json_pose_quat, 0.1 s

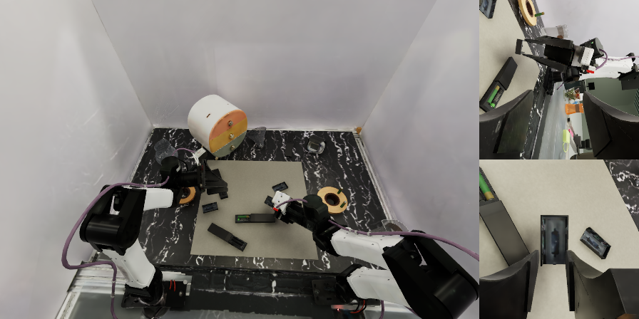R 281 -119 74, 63 66 -40, 77 -49 41, 33. L 313 81 177, 13 -99 -5, -26 -8 96, 60. Camera -81 8 817, 62 2 -78, -1 -100 -3
{"right": {"position": [0.281, -0.119, 0.074], "rotation": [0.094, -0.675, -0.496, -0.537], "gripper": 0.033}, "left": {"position": [0.313, 0.081, 0.177], "rotation": [0.676, 0.722, -0.050, 0.137], "gripper": 0.060}}

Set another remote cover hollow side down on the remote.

{"right": {"position": [0.291, -0.096, 0.111], "rotation": [0.085, -0.547, -0.558, -0.618], "gripper": 0.018}, "left": {"position": [0.323, 0.061, 0.178], "rotation": [0.697, 0.706, 0.062, 0.111]}}
